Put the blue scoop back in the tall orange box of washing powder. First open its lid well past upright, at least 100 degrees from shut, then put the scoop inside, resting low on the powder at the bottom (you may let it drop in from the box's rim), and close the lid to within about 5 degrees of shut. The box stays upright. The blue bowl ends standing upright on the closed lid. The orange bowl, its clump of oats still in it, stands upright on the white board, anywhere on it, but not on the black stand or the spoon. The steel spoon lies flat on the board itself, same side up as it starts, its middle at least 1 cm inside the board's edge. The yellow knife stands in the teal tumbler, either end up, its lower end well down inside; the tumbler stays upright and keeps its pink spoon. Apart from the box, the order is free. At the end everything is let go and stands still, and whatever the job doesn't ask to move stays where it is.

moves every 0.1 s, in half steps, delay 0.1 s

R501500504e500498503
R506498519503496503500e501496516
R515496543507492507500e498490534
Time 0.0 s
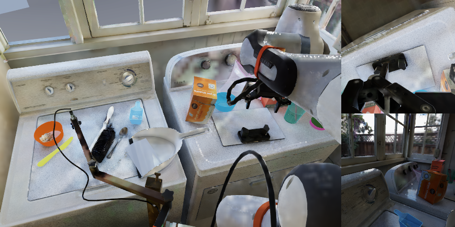C547 R579647387502600502402501520084e557564269

R526492574514486512500e500484557
R542488600518482516500e504480582
R560488623522478518500e509478605
R580490643526476517500e518478624
R602494655530474516500e530482637
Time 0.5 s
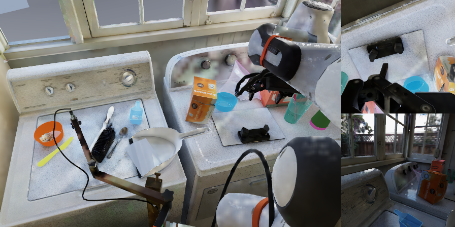C547 R585646399495599512401493511084e557562277

R623498661533474513500e541488647
R643502659536476508500e552498647
R664508651537478502500e562506643
R674512639537482496500e571516635
R679516624536484492500e574522624
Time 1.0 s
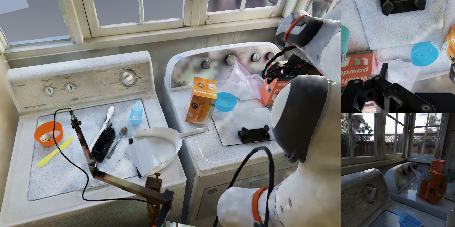C547 R608647424487594532401488495084e563561299

R677520607533488489500e575528610
R668520588529490487500e570532596
R649518570526492487500e565532578
R620512556522494488500e555528561
R583504544517494492500e540522542
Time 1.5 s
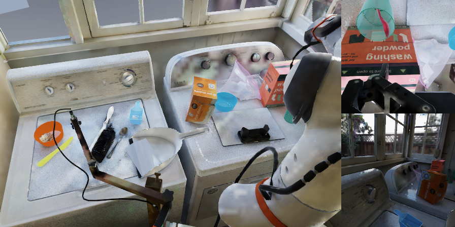C547 R642653438492587548401497488084e575565316

R545496535512496495500e524514527
R520490528509496498500
R507486523507496499500
R505486520507498499500
R505488517
